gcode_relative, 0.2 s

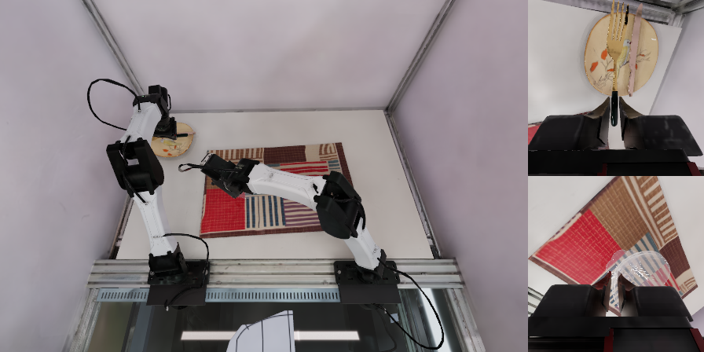R 268 126 117, 48 30 -83, 77 -59 23, 10. L 512 398 111, 25 35 -90, 96 6 29, 13. Camera -123 2 860, 51 3 -86, 0 -100 -3

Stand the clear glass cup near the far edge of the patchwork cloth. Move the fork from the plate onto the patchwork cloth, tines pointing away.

T1 G91 G1 X29.4 Y-42.5 Z-2.1 A-0.4 B0.0 C-5.6 S0.0
T2 G91 G1 X-24.7 Y-27.7 Z-2.7 A0.8 B0.4 C-9.6 S0.0
